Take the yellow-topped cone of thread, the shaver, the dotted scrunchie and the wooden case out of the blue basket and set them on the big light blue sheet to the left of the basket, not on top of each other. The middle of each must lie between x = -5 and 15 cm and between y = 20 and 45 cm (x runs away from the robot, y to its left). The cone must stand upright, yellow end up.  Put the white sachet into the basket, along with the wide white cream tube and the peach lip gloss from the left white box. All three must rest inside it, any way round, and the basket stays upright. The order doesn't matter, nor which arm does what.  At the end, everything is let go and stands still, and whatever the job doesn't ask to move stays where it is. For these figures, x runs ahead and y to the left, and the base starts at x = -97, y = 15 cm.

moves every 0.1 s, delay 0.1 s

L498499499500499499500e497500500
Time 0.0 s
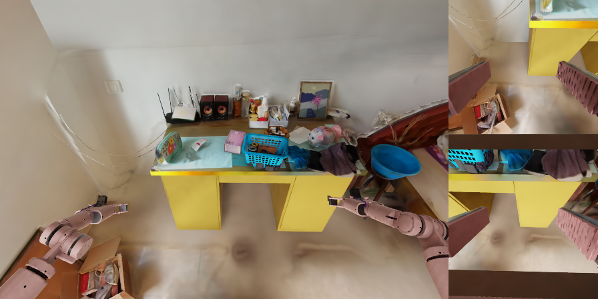C541 R613685384499568573600500501083e616629257 L387687379498568573600501502082e384629252 E500539

R500502499 L489501494498496497500e491499499
R500502499 L481499491496493494500e482497500
L477496487494491491500e473495501
L475493483492489489500e466491501
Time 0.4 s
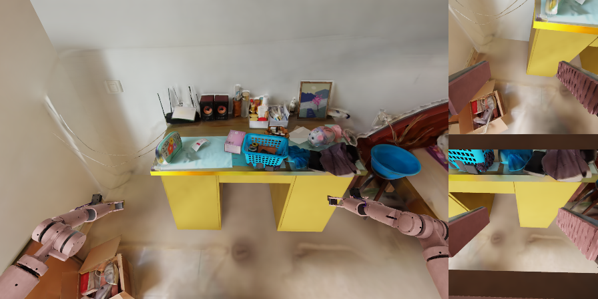C541 R613685384499568573600500501083e616629257 L383685378498571571599493509082e378627253 E500539

L477491479491489488500e461488502
L482489474489489488500e458484503
L487488466486490488500e454479505
L493487460485491489500e455475505
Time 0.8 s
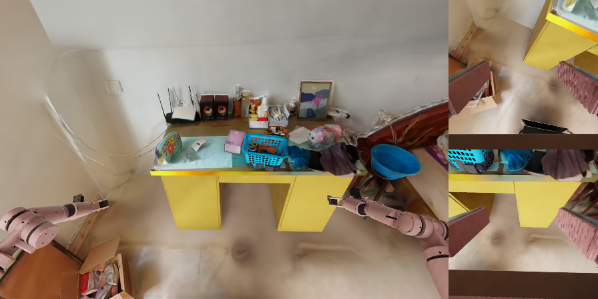C541 R613685384499568573600500501083e616629257 L376681367503581559593477528082e361621255 E500539

L496487452483492492500e457472506
L498487445481494494500e460469508
L498486440479495497500e463467510
L495486437479496501500e468467511
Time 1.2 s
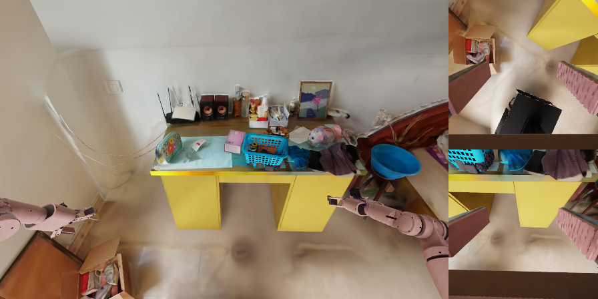C541 R613685384499568573600500501083e616629257 L376675345509593535586476545082e343609258 E500539

L493485438481497503500e473468509
L490485442483498504500e478471507
L489487451486499505500e484476506
L490490464490500505500e489482505
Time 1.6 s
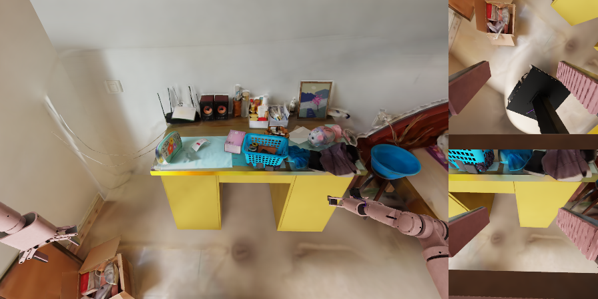C541 R613685384499568573600500501083e616629257 L373669319504600508585493553082e332596262 E500539

L493494479494500503500e494490503
L497498493e498497500
hold
hold
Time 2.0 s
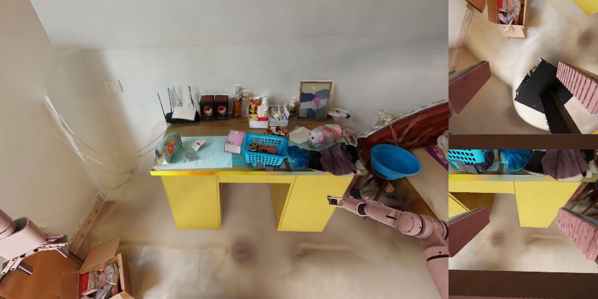C541 R613685384499568573600500501083e616629257 L371667312500600500585500553082e329592264 E500539

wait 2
B505498495
B510497491
B514495487
B517494485
B518493484
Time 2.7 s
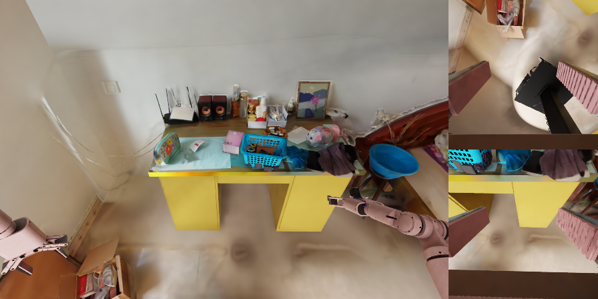C541 R612684382499568573600500501083e614628256 L369665311500600500585500552082e327590264 E500539

B518493484
B518493484
B519493485
B519494485
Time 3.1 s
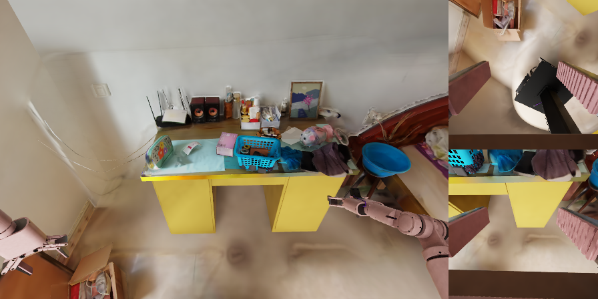C541 R618685382500568573600500499083e619628255 L375666314500600500586500551082e332591267 E500539

B519494484
B518493484
B518493484
B518493484
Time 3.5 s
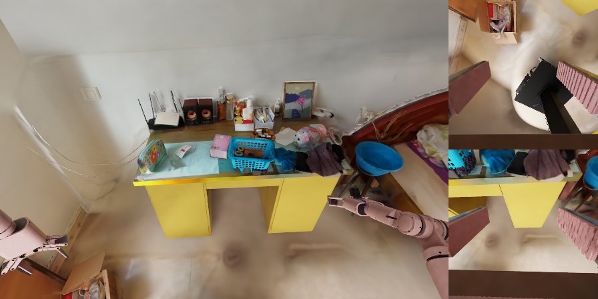C541 R612686383501568573600500499083e612630256 L368667315500600500586500551082e326593268 E500539

B518493485
B518493485
B518493485
B518493484
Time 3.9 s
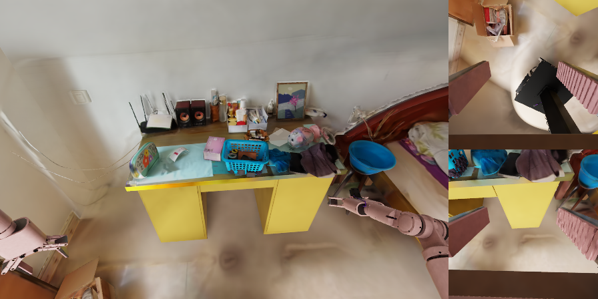C541 R613681378500568573600500500083e615625251 L371662309500600500586500552082e328588261 E500539

B519494484
B519494484
B519494484
B518493484
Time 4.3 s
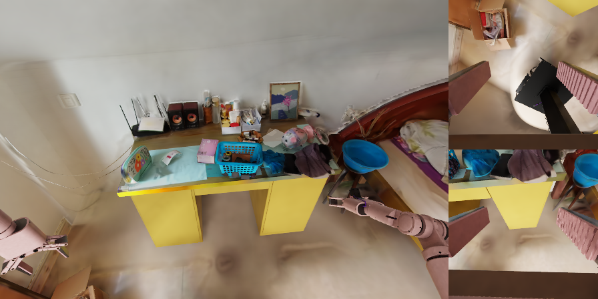C541 R616681385500568573600500500083e618625258 L373663315500600500586500552082e331588268 E500539

B518493484
B518493485
B518493485
B519493484
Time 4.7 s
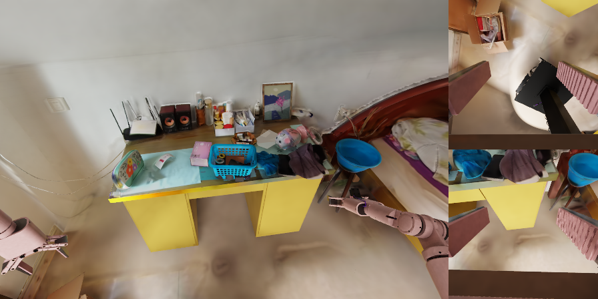C541 R618683384499568573600500501083e621627257 L376664313500600500585500552082e334589265 E500539

B519493484
B519493484
B519493484
B518494485
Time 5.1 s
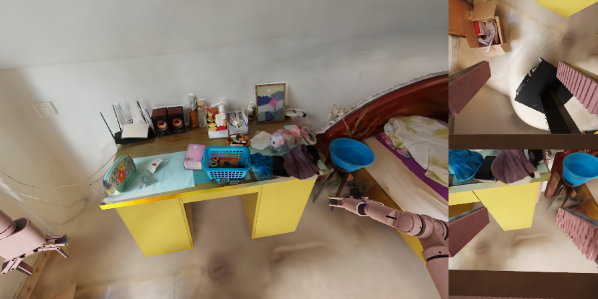C541 R614682382499568573600500501083e617626255 L372664311500600500585500552082e330589263 E500539

B518494485
B518494484
B518493484
B518493484
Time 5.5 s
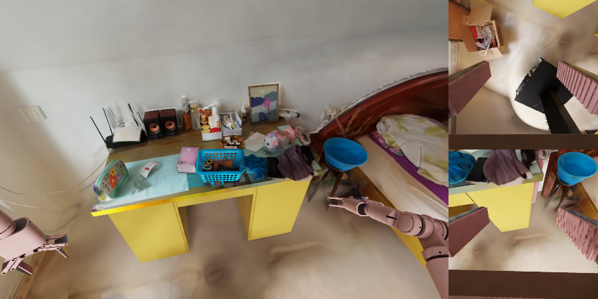C541 R615679383500568573600500500083e617623256 L372660312500600500585500552082e330586265 E500539

B519493484
B519493485
B519493485
B519493485
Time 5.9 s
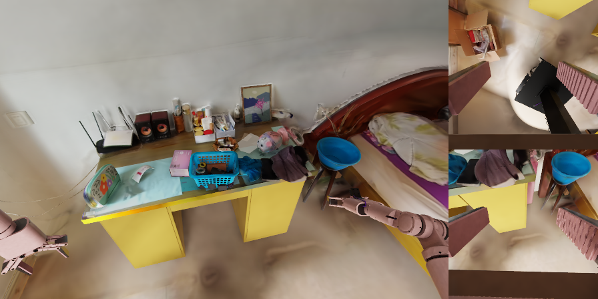C541 R616685383500568573600500500083e618628257 L373666314500600500586500552082e331591266 E500539

B518493484
B518494484
B518494484
B519494484
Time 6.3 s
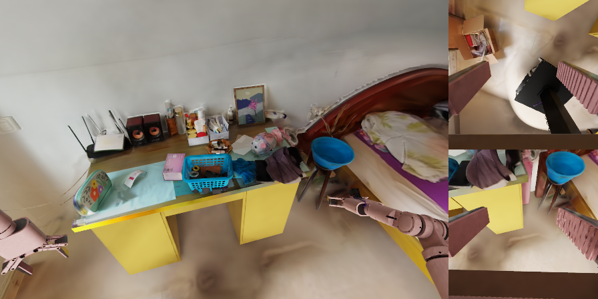C542 R612684381500568573600500499083e613627254 L369665313500600500586500551082e326590266 E500539

B519493484
B519493484
B519493484
B518493484
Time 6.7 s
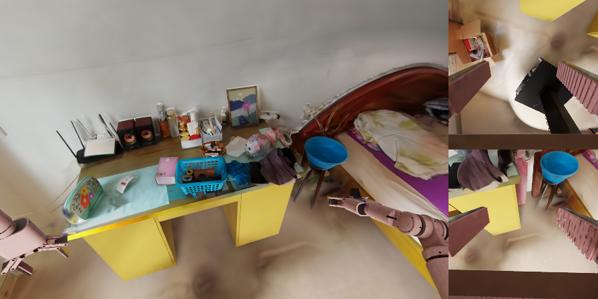C542 R614684382499568573600500501083e617627255 L372665309500600500585500553082e330590261 E500539

B518494485
B518494485
B519494485
B519493484
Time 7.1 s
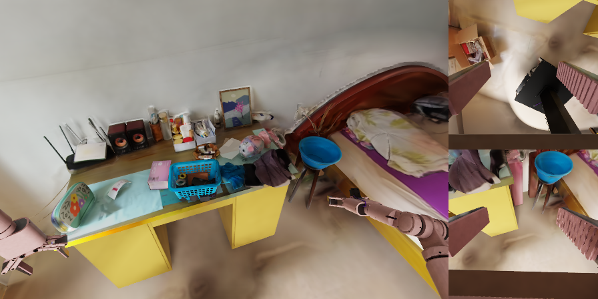C541 R613684382500568573600500500083e615628255 L370666313500600500586500552082e328591265 E500539

B519493484
B519493484
B519493484
B518494484
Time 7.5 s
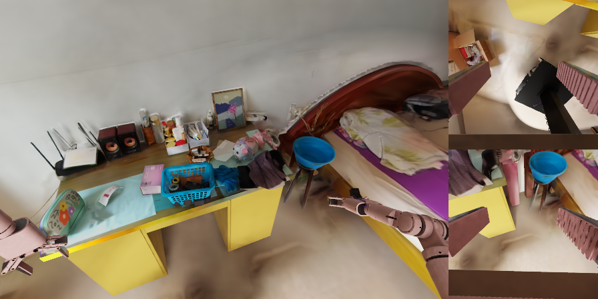C542 R615684377500568573600500499083e616628251 L372666309500600500586500551082e329591262 E500539

B518494485
B518494485
B519493484
B519493484
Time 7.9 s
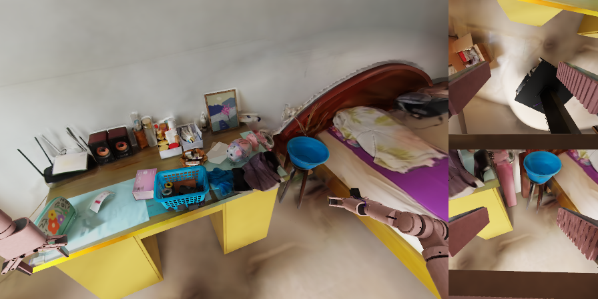C542 R614684383500568573600500500083e616628256 L372666312500600500585500552082e329591265 E500539

B519493484
B519493484
B519494484
B519494485
